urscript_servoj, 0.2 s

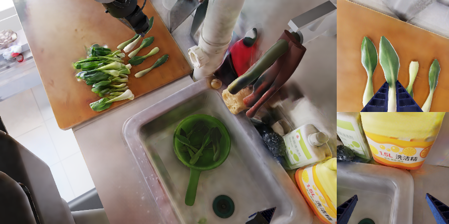R joints -10 -8 -6 -138 -15 87 -93, 437 -217 252, 80 13 -59, 17 -99 1, 103. L joints -42 91 -52 -90 89 53 57, 405 467 177, 31 2 -95, 31 -95 8, 13. Camera 227 -32 854, 17 30 -94, 87 -49 0
servoj([-0.1809, -0.1469, -0.1024, -2.4131, -0.2559, 1.5179, -1.6235]) # right
rq_move(0) # right
servoj([-0.7271, 1.5947, -0.9004, -1.5689, 1.5473, 0.9214, 0.9956]) # left
rq_move(224) # left

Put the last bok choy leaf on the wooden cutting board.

servoj([-0.6390, 1.6262, -0.8791, -1.4418, 1.5680, 0.8600, 1.1064]) # left
rq_move(235) # left
